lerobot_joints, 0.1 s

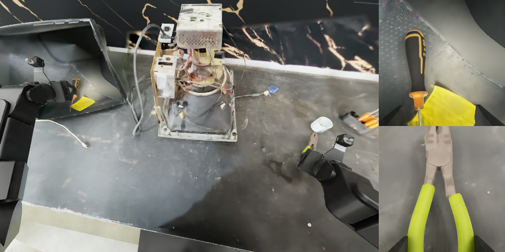R joints 14 49 29 -124 -55 -73 27, 375 -376 46, 53 -32 -78, -52 -86 0, 50. L joints 15 -37 5 76 34 -9 -47, 624 491 110, 76 7 -65, 7 -100 -2, 56. Torso joints 60. Base. Camera 220 27 540, 50 0 -87, 0 -100 0
{"right_j1.pos": 14.3, "right_j2.pos": 48.8, "right_j3.pos": 29.1, "right_j4.pos": -123.9, "right_j5.pos": -54.7, "right_j6.pos": -73.3, "right_j7.pos": 27.2, "right_grip.pos": 50, "left_j1.pos": 14.9, "left_j2.pos": -37.1, "left_j3.pos": 5.2, "left_j4.pos": 75.9, "left_j5.pos": 33.7, "left_j6.pos": -8.7, "left_j7.pos": -46.7, "left_grip.pos": 56, "t1.pos": 60.0, "forward.pos": 0.0, "left.pos": 0.0, "turn_left.pos": 0.0}

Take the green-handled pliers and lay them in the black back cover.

{"right_j1.pos": 14.7, "right_j2.pos": 51.8, "right_j3.pos": 33.8, "right_j4.pos": -128.0, "right_j5.pos": -51.7, "right_j6.pos": -72.4, "right_j7.pos": 26.8, "right_grip.pos": 9, "left_j1.pos": 11.0, "left_j2.pos": -37.8, "left_j3.pos": 5.3, "left_j4.pos": 80.8, "left_j5.pos": 34.0, "left_j6.pos": -10.8, "left_j7.pos": -45.8, "left_grip.pos": 56, "t1.pos": 60.0, "forward.pos": 0.0, "left.pos": 0.0, "turn_left.pos": 0.0}
